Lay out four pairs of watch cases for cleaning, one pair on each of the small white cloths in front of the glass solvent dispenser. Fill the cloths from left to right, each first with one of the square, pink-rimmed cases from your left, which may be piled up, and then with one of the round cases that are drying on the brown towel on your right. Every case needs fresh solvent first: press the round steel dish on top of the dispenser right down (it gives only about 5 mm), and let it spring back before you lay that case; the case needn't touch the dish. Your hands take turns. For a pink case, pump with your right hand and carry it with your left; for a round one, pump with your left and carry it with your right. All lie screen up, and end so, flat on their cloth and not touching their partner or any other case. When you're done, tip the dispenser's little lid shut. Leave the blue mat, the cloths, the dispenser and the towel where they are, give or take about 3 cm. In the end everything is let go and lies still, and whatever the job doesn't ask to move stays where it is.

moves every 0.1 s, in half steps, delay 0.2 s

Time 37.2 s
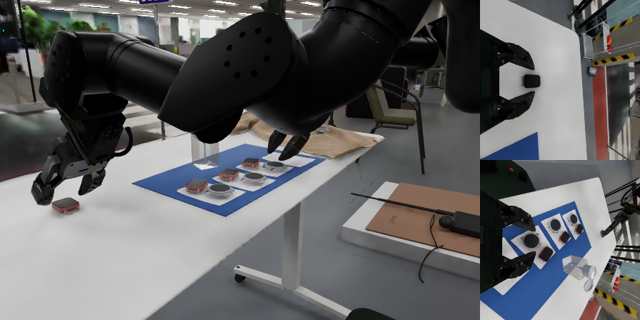C518 R518565467440577479467500595037e632501488 L414573411450577541564501577060e511509340

R384406516498554504480 L502502499500500500475
R382412523497558503490 L502502499500500500489
R385426517494558502500 L502502499500500500490
R391440523497558500500 L502502499499500498490
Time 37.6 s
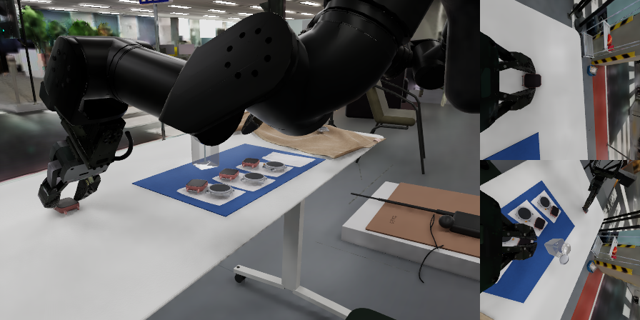C518 R494546471436576508510499599003e606512470 L414573411451577542565500576039e511509340

R414474514496544498500
R436498502494530500500
R475530508500516497500
R492540497
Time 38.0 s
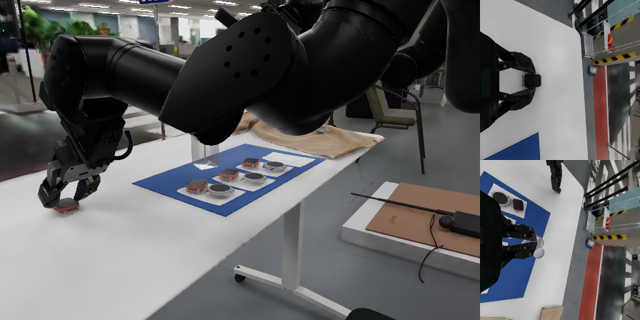C518 R479540474440576524537500593003e589511461 L414573411451577542565500576039e511509340

R504540502e523498539
R507530499e521494543
R508518503
R507512502
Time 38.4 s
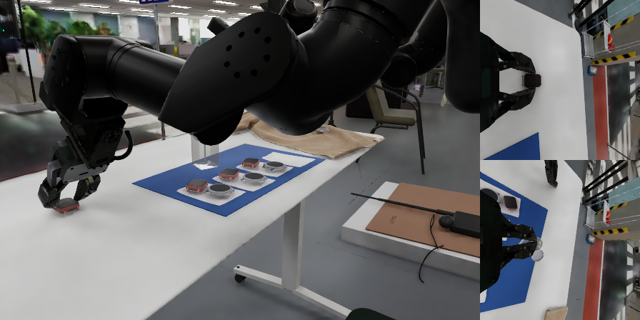C518 R477546474440576525539501592002e590510464 L414573411451577541565500576039e511509340

R504508502
R504508502
R504508502
R504508502
R504508502
R504508502
R504490502 L501486502
R505472503 L501472502
R521460521500502500540e509490529 L523454512501506502490
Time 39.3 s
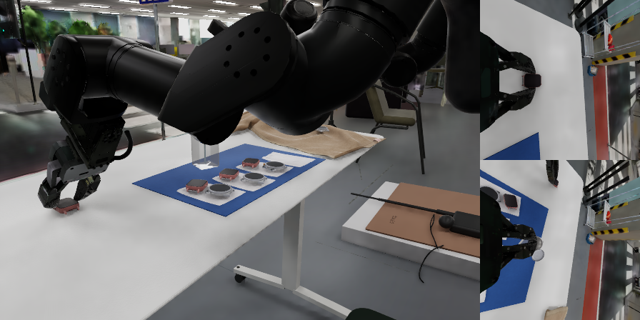C518 R478546474441577525538499592002e591509467 L415573411452577541565500576039e511509339

R537454542500504503540e528490547 L542442522503512503490
R565468576501506502540 L579450540503524503490
R583478587500506503540 L604456550503530503490
R596492599501508502531 L620466560501534502490
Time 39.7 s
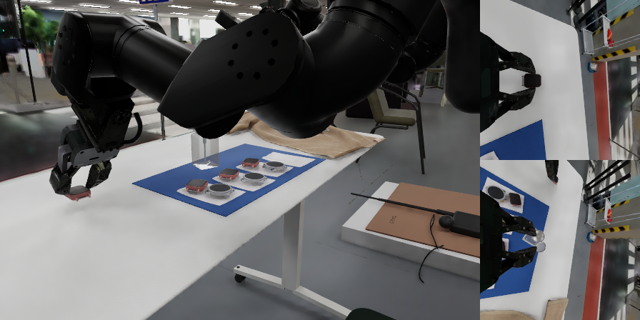C518 R486539481442577525540500592040e597508473 L424565415455577545571500570039e513510336

R596496596501508502520e605484563 L622472564501536502490
R598502595500508500508e609474562 L621478570501536502490
R599504599503508500500 L622482571501536502490
R597508594501508502500 L621484575501536502490
